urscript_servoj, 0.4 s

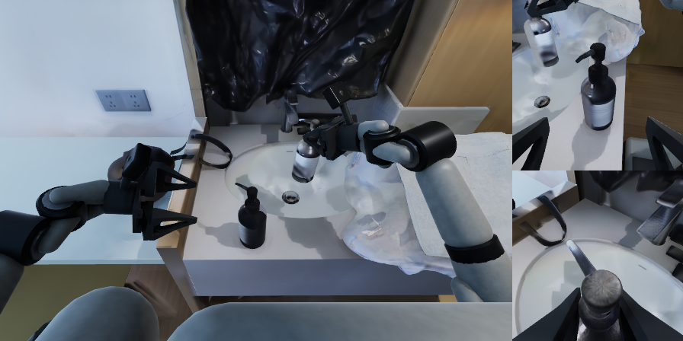R joints 1 29 -5 -142 22 63 -21, 544 -75 173, 67 57 -48, 64 -76 -1, 30. L joints 45 58 54 -142 51 13 -77, 355 179 166, 17 -94 -30, -98 -18 -1, 81. Torso joints 648. Base. Camera 65 59 538, 70 0 -71, 0 -100 0
servoj([0.0153, 0.5005, -0.0882, -2.4848, 0.3762, 1.0985, -0.3607]) # right
rq_move(171) # right
servoj([0.7892, 1.0095, 0.9365, -2.4769, 0.8876, 0.2207, -1.3422]) # left
rq_move(27) # left
set_torso([0.648])
set_base([0.000, 0.000, 0.0000])

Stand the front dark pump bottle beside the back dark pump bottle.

servoj([0.0379, 0.5733, -0.0546, -2.5237, 0.4031, 1.0475, -0.4372]) # right
rq_move(255) # right
rq_move(25) # left
set_base([0.000, 0.000, 0.0003])
